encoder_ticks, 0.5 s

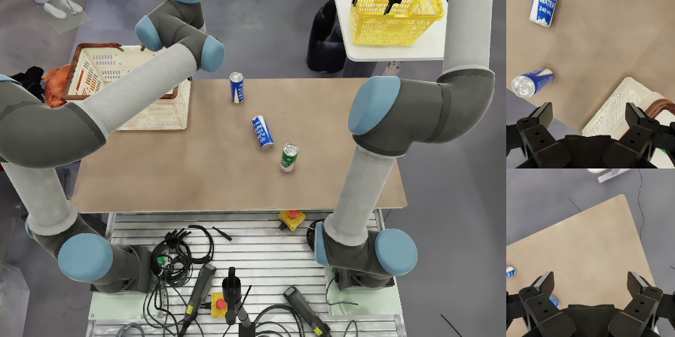R joints -190 -63 45 -72 -90 13, 678 -393 423, -1 1 -100, -40 -92 0, 85. L joints -217 -70 80 -101 -90 107, 588 130 257, 1 -1 -100, -58 81 -1, 85. Camera -149 -22 1045, 43 -1 -90, -2 -100 1
-118,1331,2565,1229,1026,2201,85,-423,1255,2957,901,1025,3268,85

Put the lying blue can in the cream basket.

-118,1331,2565,1229,1026,2201,85,-584,1378,3001,745,1025,3279,85
